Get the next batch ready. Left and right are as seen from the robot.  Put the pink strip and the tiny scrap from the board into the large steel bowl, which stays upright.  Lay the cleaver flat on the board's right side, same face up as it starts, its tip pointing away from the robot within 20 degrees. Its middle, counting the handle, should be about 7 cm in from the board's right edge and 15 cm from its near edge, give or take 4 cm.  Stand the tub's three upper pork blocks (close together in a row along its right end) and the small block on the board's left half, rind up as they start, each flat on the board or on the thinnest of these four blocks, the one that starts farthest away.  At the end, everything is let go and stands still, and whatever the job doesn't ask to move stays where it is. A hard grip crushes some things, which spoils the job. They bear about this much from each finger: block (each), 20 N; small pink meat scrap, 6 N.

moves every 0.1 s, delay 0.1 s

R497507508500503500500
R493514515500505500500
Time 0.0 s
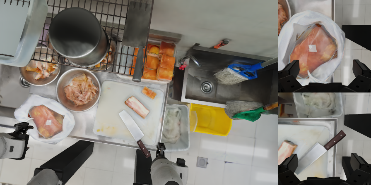C587 R519707190499600500487500401085e504623073 L373710210501600496485496401085e352624096

R487526529500509500500
R481537539499513500500
R476548550498516501500
R473555558498519501500
R472557564497520502500
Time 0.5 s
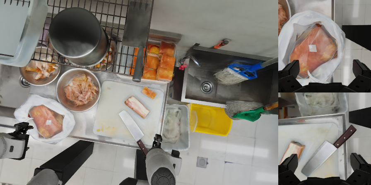C587 R515715200501600503475503403085e504620084 L373710210501600496485496401085e352624096

R471559567497521502500
R472559568497522502500
R472559569498522502500
R474558568498521502500
R477557567498520501500
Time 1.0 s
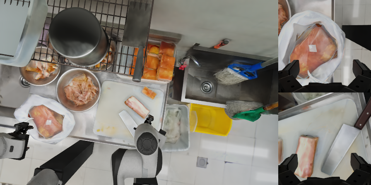C587 R504735221500600502452502412085e506616114 L373710210501600496485496401085e352624096

R481551560498518500500
R483546554498516500500
R487536543499512500500
R489527534499509499500
R493517522500506499500
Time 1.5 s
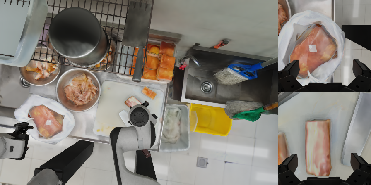C587 R497751240499600500435499424085e509623140 L373710210501600496485496401085e352624096

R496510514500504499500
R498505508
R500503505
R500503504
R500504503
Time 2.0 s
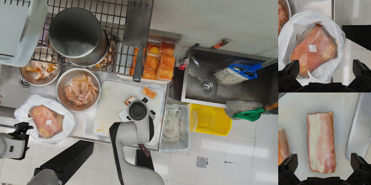C587 R496753242499600500433499426085e510625145 L373710210501600496485496401085e352624096

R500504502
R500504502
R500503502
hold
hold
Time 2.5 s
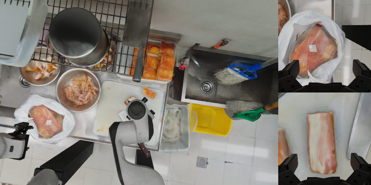C587 R496754243500600499432499426085e510625146 L373710210501600496485496401085e352624096

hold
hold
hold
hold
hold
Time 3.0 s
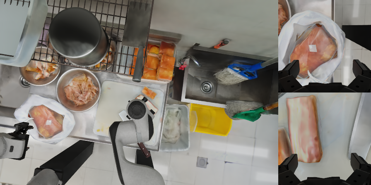C587 R496754243500600500432499426085e510626146 L373710210501600496485496401085e352624096

hold
R510503498
R519507496
R535514493
R547520490500498500500
R551526488
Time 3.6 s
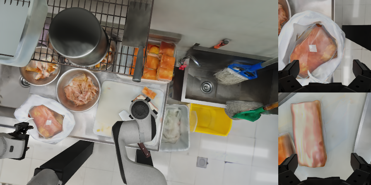C587 R501755243500600500431500428085e511626147 L373710210501600496485496401085e352624096

R550529488500497500500
R534534490500497501500
R520537493500497501500
R507537495500497501500
R501535497500497501500
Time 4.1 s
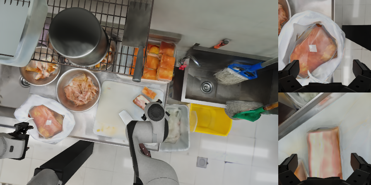C587 R517766241501600500431501427085e515629151 L373710210501600496485496401085e352624096

R500527497500497501500
R500520498
R501511499
R501505500
R501501500500498500460
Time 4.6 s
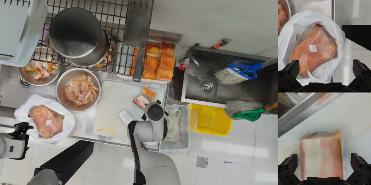C587 R516775240500600500432500427085e516632156 L373710210501600496485496401085e352624096

R501500500500499500460
R501500500500499500460
R501500500500499500460
R501501499500499500460
R501501499500499500460
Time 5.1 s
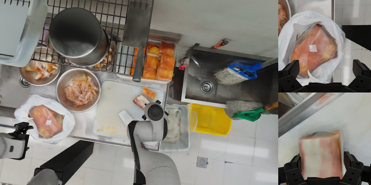C587 R516775240501600500433500426062e516632156 L373710210501600496485496401085e352624096

R501501499500499500460
R501502499500499501460
R501502499
R501502499
R500502498
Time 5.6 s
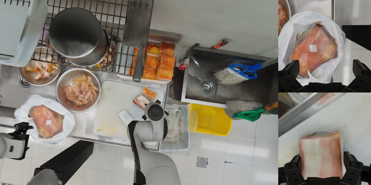C587 R517775240501600500434501425062e516632156 L373710210501600496485496401085e352624096

R500501498
R500492497
R500483497
R497471495
R495458493
R489449490
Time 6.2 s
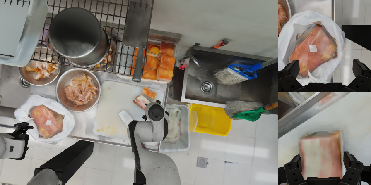C587 R517774241500600500434501425062e516632155 L373710210501600496485496401085e352624096

R484442488
R483447487
R484455487
R488467488
R491477490
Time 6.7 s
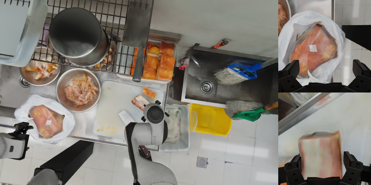C587 R515762240500600501434501425062e514627148 L373710210501600496485496401085e352624096

R492482491
R493485493
R493484494
R493484495
R494484496
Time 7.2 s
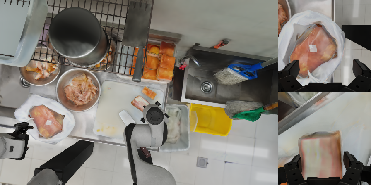C587 R514760238500600500434500425062e513625145 L373710210501600496485496401085e352624096

R495487497
R498493497
R500499498
R501503499
R501504500
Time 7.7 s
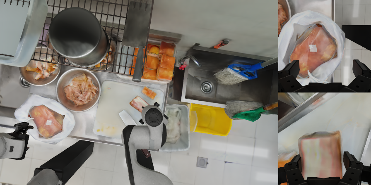C587 R512756237500600500434500425062e513623142 L373710210501600496485496401085e352624096

R501503502
R501502503
R500502503
R500502503
R500502503
R500502503
R500502503
R500501504
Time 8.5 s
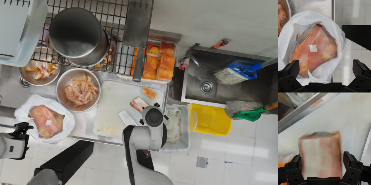C587 R513756236500600500434500425062e513624142 L373710210501600496485496401085e352624096

R500501504
R500500504
R500500503
R500500502
hold
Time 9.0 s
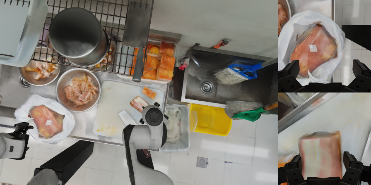C587 R513757237500600500434500425062e513624143 L373710210501600496485496401085e352624096

hold
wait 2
R489498503
R477496506
R458494511500498499490
R443493515500496499490
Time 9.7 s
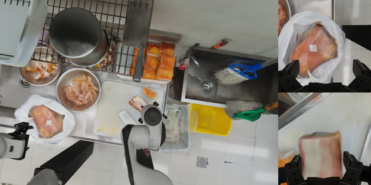C587 R510756238499600501433500426062e512624143 L373710210501600496485496401085e352624096

R429494519499495499490
R422496521498494498490
R420498522497494498490
R420501523497494497490
R422502525497494497490
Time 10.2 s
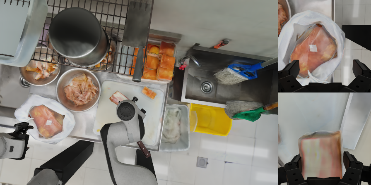C587 R481754245497600502437500422062e506627148 L373710210501600496485496401085e352624096

R423503526497494497490
R423503527498494497490
R423503528498495496490
R422503529498495496490
R421503530498495496490
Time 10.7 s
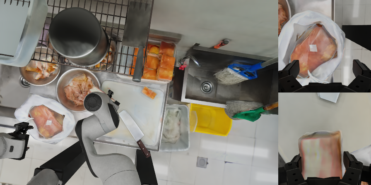C587 R446754254497600502443500418062e496636159 L373710210501600496485496401085e352624096

R424505530498494496490
R427507529499495496490
R443517526499496496490
R457527522499497496490
R477535517499497496490
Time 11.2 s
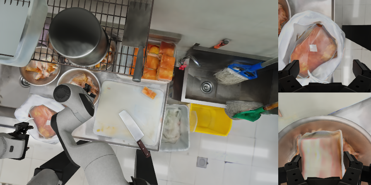C587 R419756261496600501448499415062e485649168 L373710210501600496485496401085e352624096

R491539513499498496490
R500532509500499495490
R503523508501499495490
R502511507502499496490
R501504506502498496490
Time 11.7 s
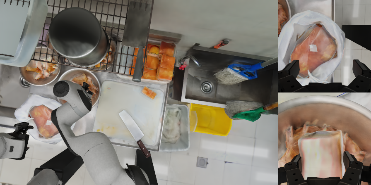C587 R416767263497600498448497415062e482658173 L373710210501600496485496401085e352624096

R502504504502498496524
R502504504502498496524
R503504503502498496524
R503504503502498496517
R503505501501499496509
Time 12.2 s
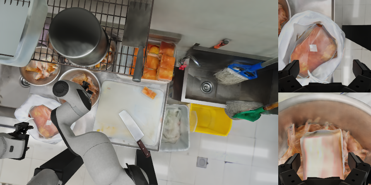C587 R416767264497600499448498414081e481659174 L373710210501600496485496401085e352624096

R502505499
R501504499
R501502499
R502500499
R502499499
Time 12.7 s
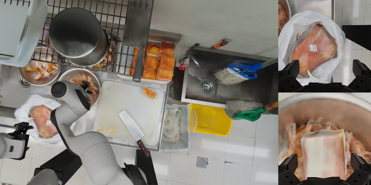C587 R416769265500600501449501414085e480660173 L373710210501600496485496401085e352624096

R502498499
R501498498
R501499498
hold
hold
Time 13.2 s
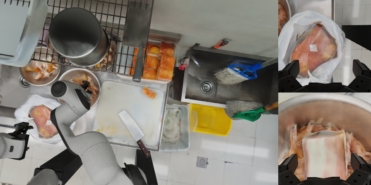C587 R417768265501600500449500414085e480659173 L373710210501600496485496401085e352624096

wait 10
R500488499
R500478499
R506464500500498500500
R511455501500497500500
R532465505501492500500
R552479509502486500500
R568494510502482500460
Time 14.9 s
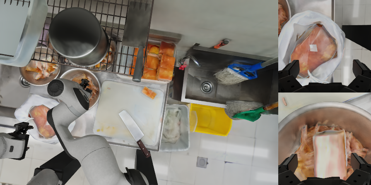C587 R421757266502600502451502413085e483654171 L373710210501600496485496401085e352624096

R576504512503481500460
R567507511504482500460
R557506509505483500460
R538503506505485501462
R524500504504487501471
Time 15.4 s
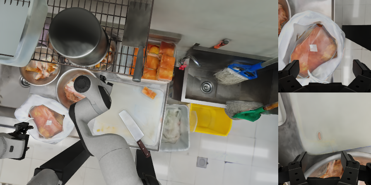C587 R449758272503600504468504405046e494648170 L373710210501600496485496401085e352624096

R511498502503491501480
R503497501503493501489
R498498502503495501500
R497498502503496501500
R498499503503496501500
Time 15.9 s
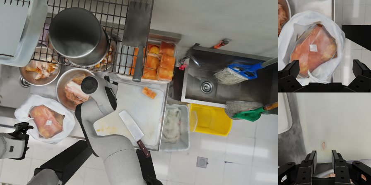C587 R452758271502600504473505404026e496646169 L373710210501600496485496401085e352624096

R499499504503496501500
R500499503502497501500
R501499502
hold
hold
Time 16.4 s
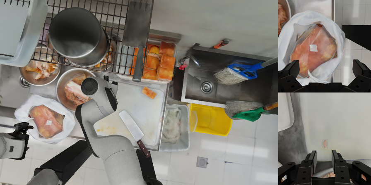C587 R452758272501600507476507403026e496646169 L373710210501600496485496401085e352624096

hold
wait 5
R499510501500500500493
R499519502499499500493
R498530504498499500495
R498537506498498500500
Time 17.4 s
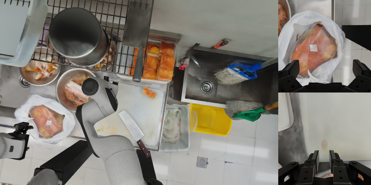C587 R452759271501600506477506403019e496646170 L373710210501600496485496401085e352624096

R498539508498498500500
R498529510
R499524512498499500500
R499519513498500500500
R499518513497500500500
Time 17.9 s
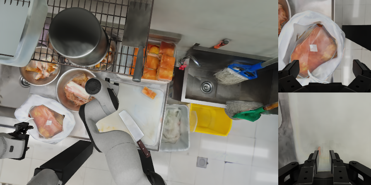C587 R452769270500600503478503402019e496651173 L373710210501600496485496401085e352624096

R499517511497500500500
R499517509497500500500
R499516507
R499513506
R499512506
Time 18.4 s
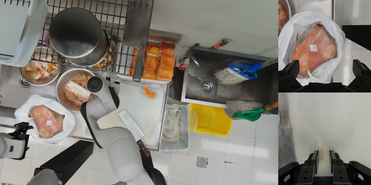C587 R452774271500600502478501402019e496654175 L373710210501600496485496401085e352624096

R499512507
R499511507
R499509507
R499507507
R499506507
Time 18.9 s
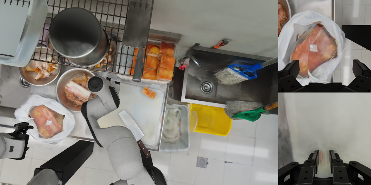C587 R452776271500600501478501402019e496656176 L373710210501600496485496401085e352624096

R499506507
R499506507
R499506506
R499506505
R499506504
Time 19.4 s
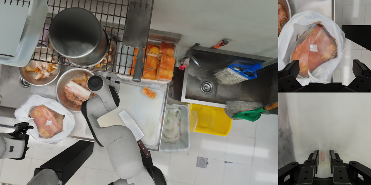C587 R452776272500600500478500402019e496656177 L373710210501600496485496401085e352624096

R499506504
R499506503
R499506503
R499506503
R499506503
R499506503
R499506503
R499506503
R499506503
R499503503
R499499503
R499499503
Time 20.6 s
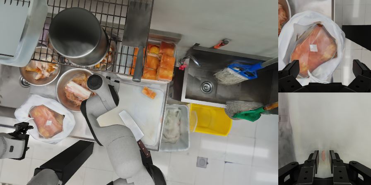C587 R452776272501600500479500402019e495657177 L373710210501600496485496401085e352624096

R499500502
R499500501500500500489
R499500500500500500489
R499500500500501500492
hold
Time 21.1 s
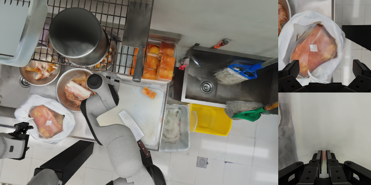C587 R451776273501600500479500402008e495658177 L373710210501600496485496401085e352624096

hold
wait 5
R500492499
R500484499
R499474495501501501500
R498466490502500500500
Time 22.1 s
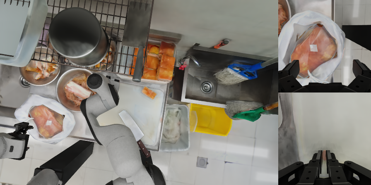C587 R451774274501600501478501402008e495657176 L373710210501600496485496401085e352624096

R497459481500500500500
R497454473498500500500
R498459469
R499464469
R501476473
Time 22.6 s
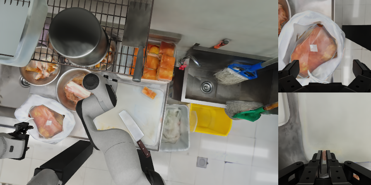C587 R450764273500600502478502402008e495652173 L373710210501600496485496401085e352624096

R502485477
R503491480
R502493482
R502493483
R502492484
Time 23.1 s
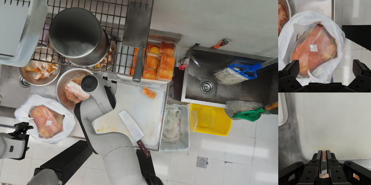C587 R450761270500600501479501402008e495648171 L373710210501600496485496401085e352624096

R502491486
R502493489
R502496493
R502500496
R501502499
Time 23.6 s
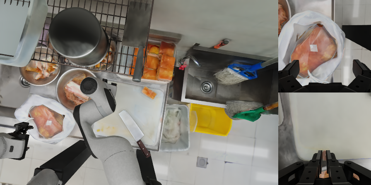C587 R450758267500600500479500402008e496645169 L373710210501600496485496401085e352624096

R500503501
R498502503
R498502504
R498501504
R498501504
R498501504
R498501504
R498501504
R488499501501502500500
R479497499500504500500
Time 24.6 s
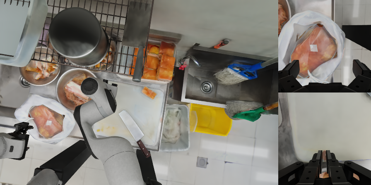C587 R450758266500600500479500402008e496645168 L373710210501600496485496401085e352624096

R463494494500508500500
R451491490500510500500
R438492485500513499500
R430494483499514499500
R426498482499516499500
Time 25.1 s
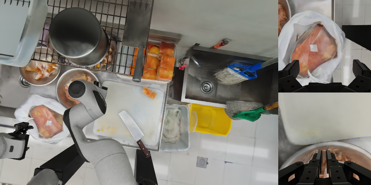C587 R435756263499600501469500405008e491646168 L373710210501600496485496401085e352624096

R425501484499516498500
R430504487499516498500
R435506490500516498500
R450515495500513498500
R463523498500511498500
